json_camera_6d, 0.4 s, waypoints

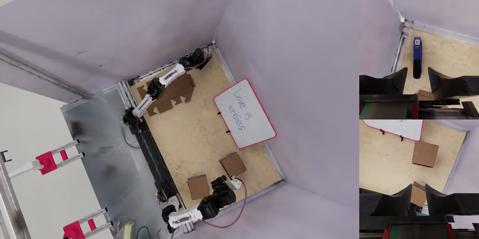R 238 348 1130, 47 -36 81, 67 74 -7, 39. L 155 -426 1454, 55 -41 73, 65 76 -6, 63. Camera 1490, 0 -9 -100
{"right": {"position": [0.238, 0.348, 1.130], "rotation": [0.573, -0.572, -0.587, 0.670, 0.739, -0.065], "gripper": 0.039}, "left": {"position": [0.155, -0.426, 1.454], "rotation": [0.529, -0.511, -0.678, 0.651, 0.757, -0.063], "gripper": 0.063}}

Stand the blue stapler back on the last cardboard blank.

{"right": {"position": [0.238, 0.348, 1.130], "rotation": [0.572, -0.571, -0.588, 0.671, 0.739, -0.066], "gripper": 0.040}, "left": {"position": [0.165, -0.433, 1.492], "rotation": [0.537, -0.518, -0.666, 0.651, 0.757, -0.064], "gripper": 0.063}}
